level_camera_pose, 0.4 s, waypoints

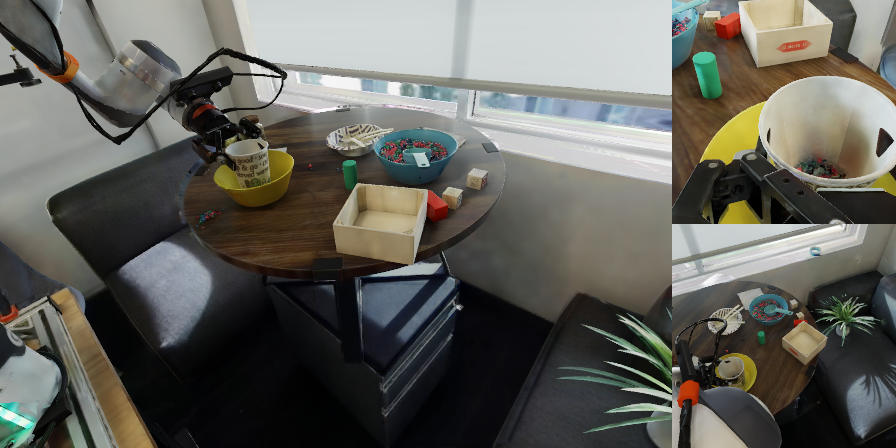R -218 299 643, 70 42 -58, -63 -2 -77, 79. Camera 393, -7 61 79, 99 12 0
R446575411570542442437498423079

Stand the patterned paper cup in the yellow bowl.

R446577412570543443437500422079
